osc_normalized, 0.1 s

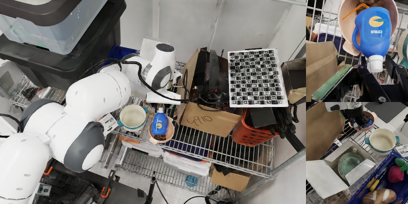R 700 -195 94, -18 -5 -98, -30 95 1, 38. Camera 158 -366 1038, 51 20 -84, 37 -93 1

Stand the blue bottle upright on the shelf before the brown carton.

[-0.001, 0.003, 0.001, 0.000, 0.000, 0.000, 0.13]
